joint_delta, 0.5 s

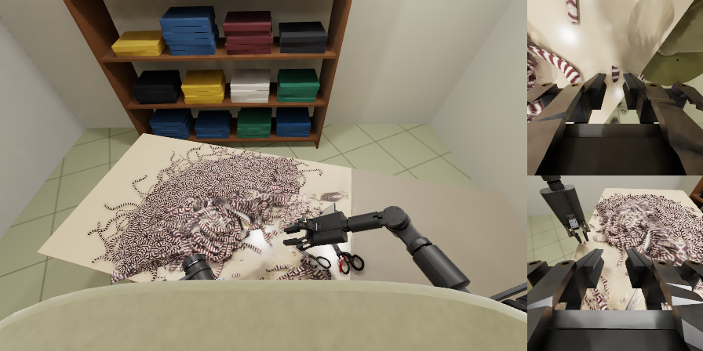R joints -77 74 69 -72 75 66 -86, 464 -73 226, 10 80 -59, 99 -13 0, 31. L joints -88 -94 145 -74 5 77 18, 326 204 25, 0 2 -100, -96 -27 0, 25. Torso joints 374. Base. Camera 120 0 981, 64 2 -77, 0 -100 -2

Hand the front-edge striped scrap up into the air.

R500500500500500500500501 L499500499517500486500501 B500500500
